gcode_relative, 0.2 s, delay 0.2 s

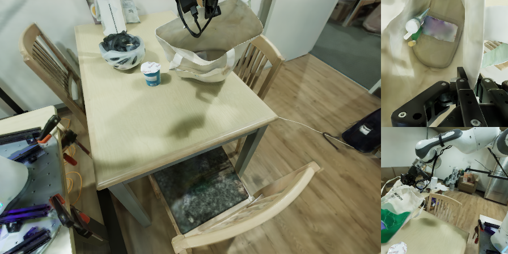R 737 140 354, 31 51 -80, 7 83 55, 12. Camera 361 -421 590, 31 55 -78, 87 -49 0

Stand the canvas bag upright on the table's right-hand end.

G91 G1 X-10.7 Y-3.1 Z2.1 A-5.2 B3.5 C-0.7 S0.1
